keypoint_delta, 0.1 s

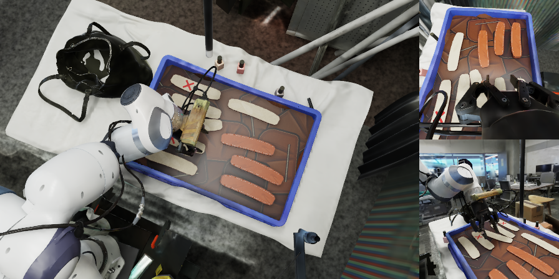R -25 1138 253, 51 84 -17, -31 0 -95, 62. Camera 1272, 0 97 22, 100 0 0

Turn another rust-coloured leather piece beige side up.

R547513512491503508498503506
